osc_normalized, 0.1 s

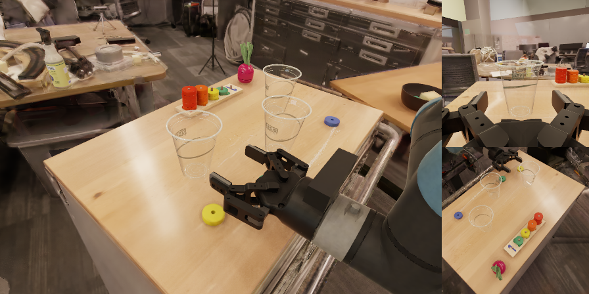R 518 183 72, 100 2 0, 2 -100 0, 85. Camera 332 437 349, 51 -60 -61, -75 -66 4

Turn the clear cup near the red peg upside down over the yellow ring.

[0.012, -0.002, -0.005, 0.000, 0.000, 0.000, -1.00]
